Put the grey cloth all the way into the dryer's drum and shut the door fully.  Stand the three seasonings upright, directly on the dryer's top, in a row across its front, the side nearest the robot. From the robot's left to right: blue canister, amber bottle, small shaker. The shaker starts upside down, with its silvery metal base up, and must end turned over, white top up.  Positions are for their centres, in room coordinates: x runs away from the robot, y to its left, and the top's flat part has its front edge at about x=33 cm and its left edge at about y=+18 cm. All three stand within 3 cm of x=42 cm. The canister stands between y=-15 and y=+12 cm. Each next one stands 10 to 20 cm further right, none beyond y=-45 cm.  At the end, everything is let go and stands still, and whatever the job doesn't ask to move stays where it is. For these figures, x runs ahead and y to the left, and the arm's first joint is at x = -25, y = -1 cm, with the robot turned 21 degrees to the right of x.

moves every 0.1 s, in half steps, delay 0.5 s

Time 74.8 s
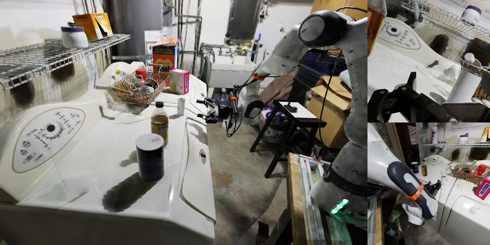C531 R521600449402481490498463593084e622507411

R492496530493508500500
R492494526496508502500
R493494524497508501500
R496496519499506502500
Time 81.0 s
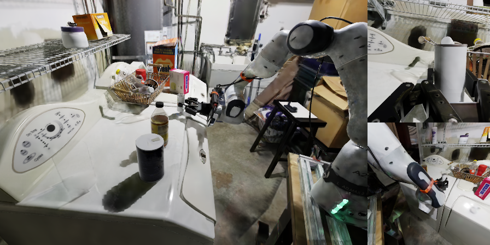C531 R500599463402480506509482598041e613514412

R493476448616502486490
R493480448615500488490
R493484448617498489490
R493486448616496490490
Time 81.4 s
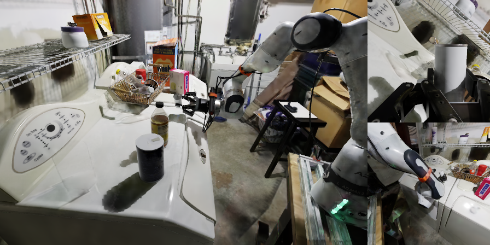C531 R496595458401486501510434574041e611508406

R493490448618494491490
R492492449618492491490
R492496449618490491490
R492498449618488491490
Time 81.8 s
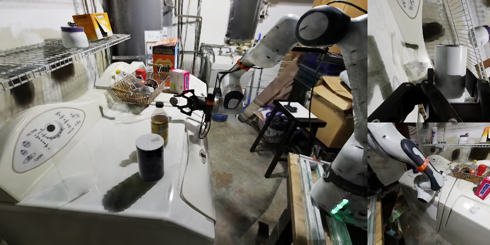C531 R492593451400494497505402520041e609503400

R493500448620486492490
R493500448620484492490
R496506451615484492490
R495510456612482493490
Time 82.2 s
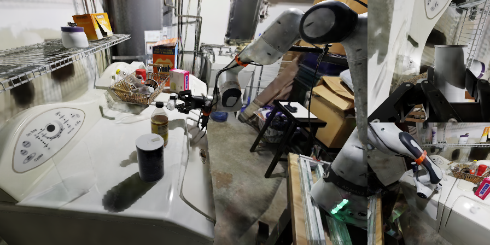C531 R488593446400501494501406465041e607501395

R499520465604482495490
R503530474597480495490
R504538484578482496490
R505546491564484497490
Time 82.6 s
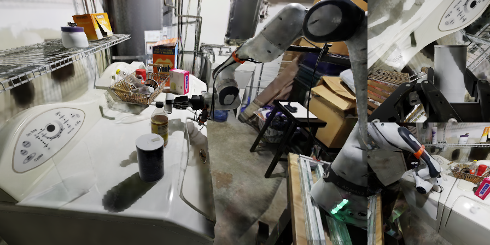C531 R485594441401508492501434425041e605499391

R504550493543488497490
R503552495529490498490
R500540496519492499490
R499524497514492499490
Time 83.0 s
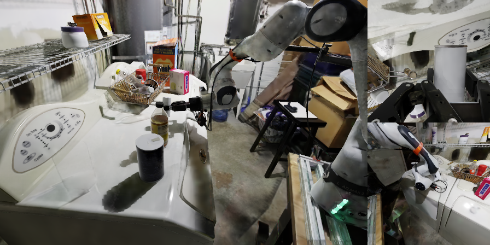C531 R483597436402515491506477403041e603499388

R498510496511494501490
R498502496511494501490
R498500496509494500490
R500502496509494500490
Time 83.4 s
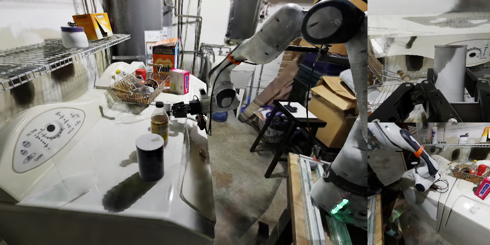C531 R484603436402518490509495401041e601500388

R500502496506494501490
R502504497504496500490
hold
hold
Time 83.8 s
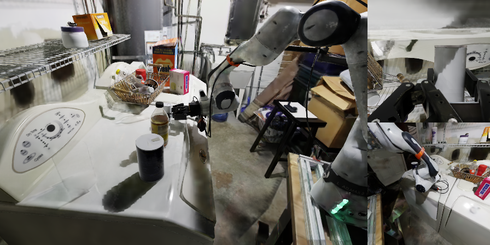C531 R484605436402518490509496400041e600501389

hold
hold
hold
hold
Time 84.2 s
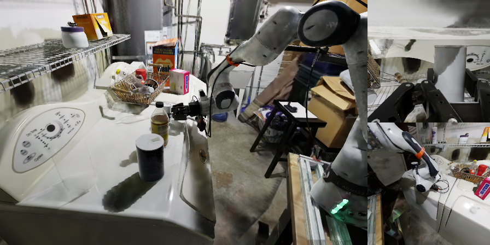C531 R484605436402519489511500401041e600501389

hold
R500504500
R500510500
R500516500
